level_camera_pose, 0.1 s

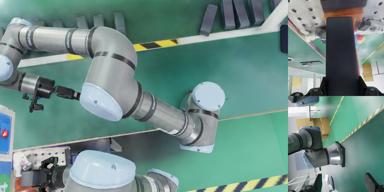R -239 875 250, 93 32 -18, -29 94 17, 71. L -393 896 -49, -89 46 -6, 5 -5 -100, 50. Camera 1045, 0 96 28, 100 0 0
R440719313593532482471594517071 L402724238411546494505495400050

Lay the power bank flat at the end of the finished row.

R433712309589504455515591538070 L424717254408538505485475404010
